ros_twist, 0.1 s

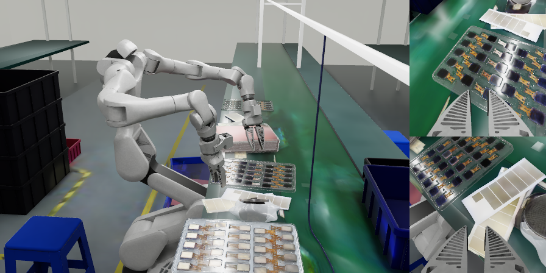R 437 -286 93, 16 33 -93, 67 -73 -15, 38. L 601 116 93, 22 -43 -88, -93 -36 -5, 38. Camera 526 -1767 831, -9 93 -34, 99 10 0

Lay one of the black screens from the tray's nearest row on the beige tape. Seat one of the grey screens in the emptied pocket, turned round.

right_twist: {linear: {x: 0.013, y: 0.017, z: -0.048}, angular: {x: 0.16, y: 0.21, z: -0.15}}
right_gripper: {position: 0.039}
left_twist: {linear: {x: -0.120, y: -0.013, z: -0.012}, angular: {x: 0.37, y: 0.22, z: -0.91}}
left_gripper: {position: 0.039}
